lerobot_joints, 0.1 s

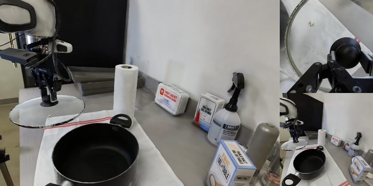R joints 4 -7 10 -156 -1 148 -15, 381 95 171, -1 -2 -100, -50 86 -2, 46. Camera 337 -531 448, 54 75 -39, 83 -55 9
{"j1.pos": 3.7, "j2.pos": -7.0, "j3.pos": 10.4, "j4.pos": -156.5, "j5.pos": -1.1, "j6.pos": 148.3, "j7.pos": -14.8, "grip.pos": 53}

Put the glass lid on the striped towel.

{"j1.pos": 3.4, "j2.pos": 2.8, "j3.pos": 10.3, "j4.pos": -156.5, "j5.pos": -3.7, "j6.pos": 158.6, "j7.pos": -15.1, "grip.pos": 7}
